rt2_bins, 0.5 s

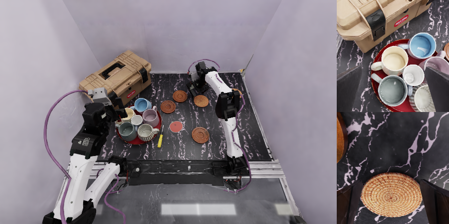R 512 -169 30, 25 18 -95, 52 -85 -3, 85. L 235 304 287, 92 15 -36, 18 -98 5, 92. Camera -126 23 852, 51 2 -86, 0 -100 -3

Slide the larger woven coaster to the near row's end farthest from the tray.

0 128 127 112 128 127 128 21 128 128 128 128 128 128 0
